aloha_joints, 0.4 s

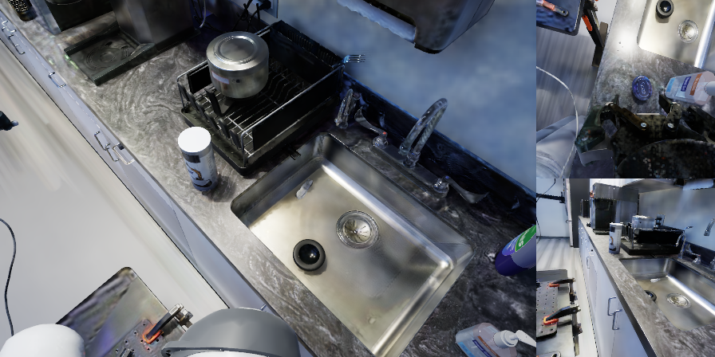R joints -43 41 -12 -77 20 104 17, 457 -495 85, 4 30 -95, 98 19 10, 83. Camera 227 -191 798, 40 36 -84, 68 -74 1
[-0.757, 0.710, -0.205, -1.351, 0.348, 1.807, 0.292, 0.99]

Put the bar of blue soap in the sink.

[-0.781, 0.817, -0.194, -1.182, 0.370, 1.737, 0.350, 1.00]
